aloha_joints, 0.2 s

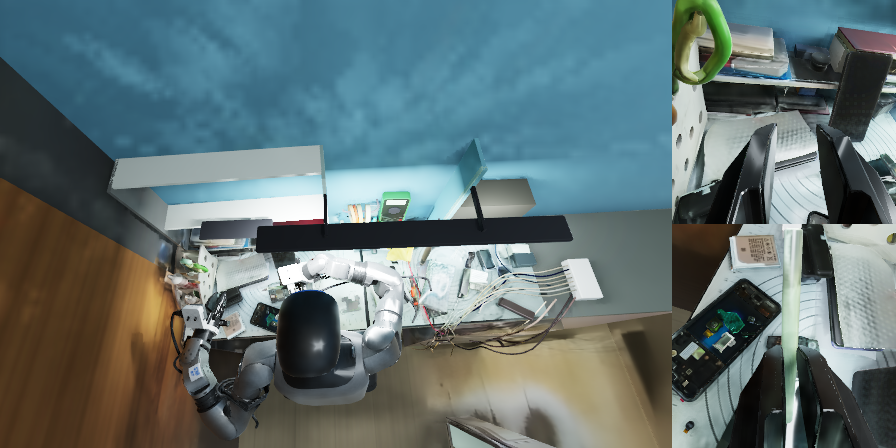R joints -71 -27 57 -11 37 38 40, 206 111 129, -18 77 -61, 95 30 8, 7. L joints 33 28 74 -45 -66 52 -31, 174 279 188, 94 -19 -28, -14 -97 20, 22. Camera -25 -38 1046, 42 -2 -91, -6 -100 -1
[0.578, 0.483, 1.283, -0.778, -1.156, 0.902, -0.549, 0.27, -1.238, -0.474, 0.994, -0.186, 0.654, 0.666, 0.695, 0.09]

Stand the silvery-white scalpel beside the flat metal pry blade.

[0.533, 0.513, 1.234, -0.728, -1.182, 0.883, -0.636, 0.27, -1.111, -0.216, 0.924, -0.179, 0.653, 0.726, 0.274, 0.00]
